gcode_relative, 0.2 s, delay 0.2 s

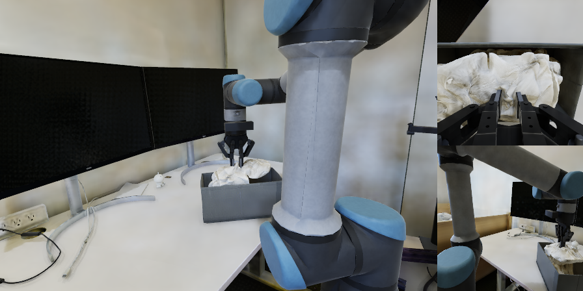R 384 -250 183, 0 0 -100, 84 54 0, 18. Camera 54 494 441, 46 -86 -23, -89 -46 -5

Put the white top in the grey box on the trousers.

G91 G1 X-0.1 Y0.1 Z1.3 A0.0 B0.0 C0.0 S58.0
